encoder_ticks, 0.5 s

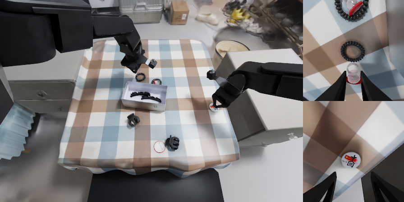R joints -63 51 98 -96 -73 -9 64, 497 -263 54, -1 0 -100, 66 -75 -1, 59. L joints 77 -12 -107 49 28 -57 -25, 662 104 61, 12 -2 -99, -90 41 -12, 24. Torso joints 219. Base. Camera 216 24 545, 49 0 -87, 1 -100 0
1330,2628,3165,952,1213,1942,2773,59,2919,1906,831,2609,2368,1404,1764,24,219,0,0,2048

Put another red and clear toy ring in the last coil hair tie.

1330,2628,3165,952,1213,1942,2773,61,2919,1916,826,2609,2368,1405,1764,10,219,0,0,2048
